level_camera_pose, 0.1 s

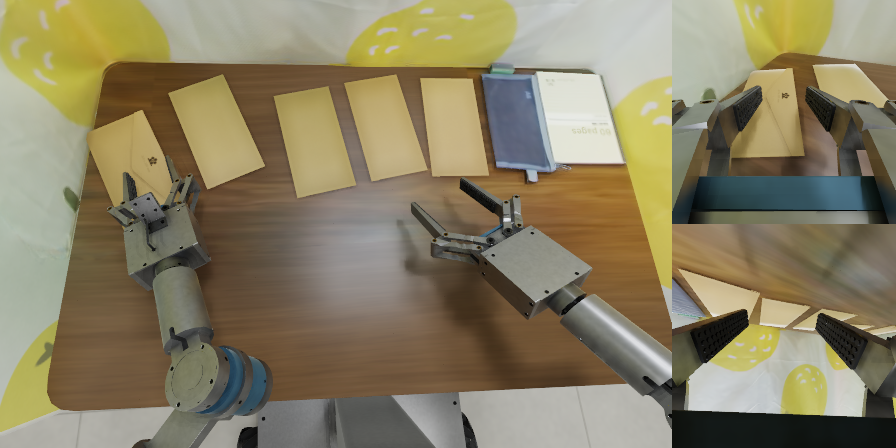R 188 465 174, -39 54 75, -89 0 -46, 84. L -273 489 213, -45 44 77, 87 6 48, 58. Camera 529, 5 96 26, 100 -6 0
R547616294461554575411500454084 L432622303455544577587506548058

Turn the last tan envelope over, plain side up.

R547616294461554575411500454085 L431624304452540578586505550059
